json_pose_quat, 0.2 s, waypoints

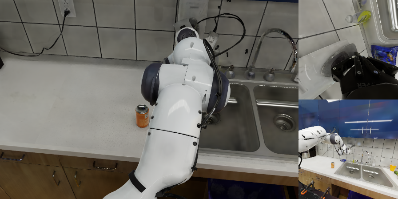R 913 -90 413, 79 -9 -60, -54 35 -76, 0. Camera -197 -7 1177, 69 7 -72, 9 -100 0
{"arm": {"position": [0.913, -0.090, 0.413], "rotation": [0.343, -0.491, 0.748, -0.286], "gripper": 0.000}}

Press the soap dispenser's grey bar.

{"arm": {"position": [0.928, -0.093, 0.412], "rotation": [0.342, -0.490, 0.749, -0.287]}}
